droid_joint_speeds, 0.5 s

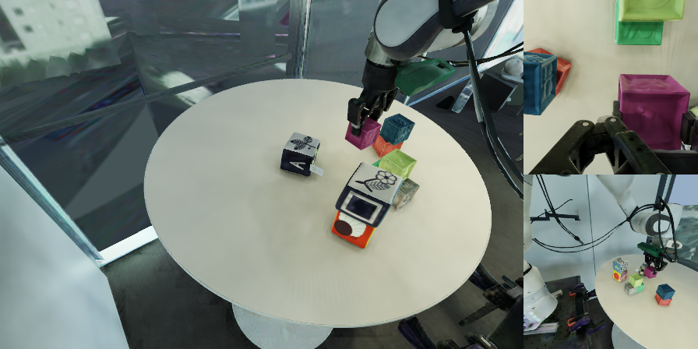R joints -1 25 -5 -109 4 133 -8, 633 -53 129, 0 2 -100, -3 100 2, 50. Camera 319 455 523, 58 -39 -71, -56 -83 0

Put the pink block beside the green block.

[-0.02, 0.10, 0.02, -0.17, 0.03, 0.26, -0.02, 0.89]
